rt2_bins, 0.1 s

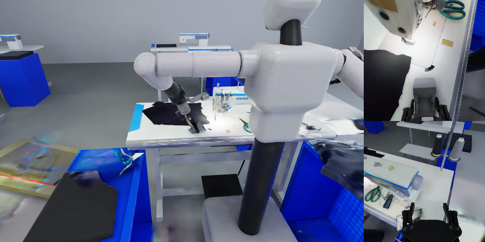R 259 -432 277, 77 30 -57, 36 -93 -2, 70. L 273 297 15, 15 -39 -91, -94 -35 0, 50. Camera -759 459 645, 87 -7 -48, -8 -100 0

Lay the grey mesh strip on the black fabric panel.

0 128 128 128 128 128 128 0 132 125 135 128 127 137 114
